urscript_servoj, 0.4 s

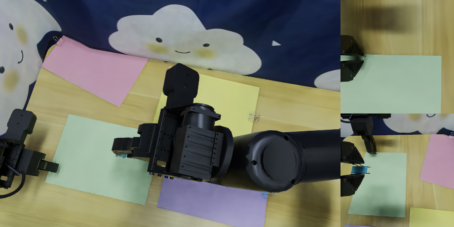R joints -72 -26 77 -135 -161 -17 -72, 245 142 234, -1 54 -84, 1 -84 -54, 21. L joints -54 109 -85 -134 120 45 37, 184 385 20, 1 0 -100, -2 -100 0, 9. Camera 174 33 793, 29 6 -96, 19 -98 0
servoj([-1.2577, -0.4480, 1.3403, -2.3542, -2.8144, -0.2963, -1.2639]) # right
rq_move(206) # right
servoj([-0.9441, 1.8998, -1.4909, -2.3412, 2.0941, 0.7816, 0.6517]) # left
rq_move(234) # left

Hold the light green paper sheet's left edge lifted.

rq_move(210) # right
servoj([-0.9444, 1.9016, -1.4871, -2.3412, 2.1001, 0.7881, 0.6526]) # left
rq_move(255) # left
